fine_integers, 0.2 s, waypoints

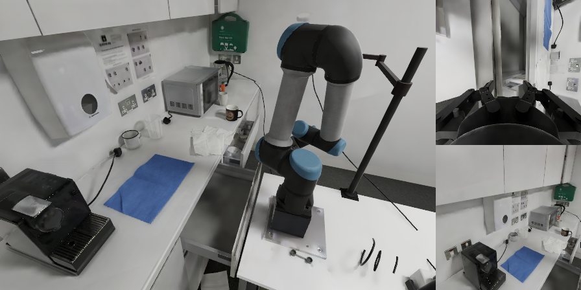R 168 -256 4, 76 13 -63, 64 -2 77, 70. Camera 112 657 707, 27 -77 -58, -94 -33 0
16793,-25633,367,16954,17718,9309,7013

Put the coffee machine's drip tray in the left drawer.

22271,-22841,4868,17955,19102,9378,8500
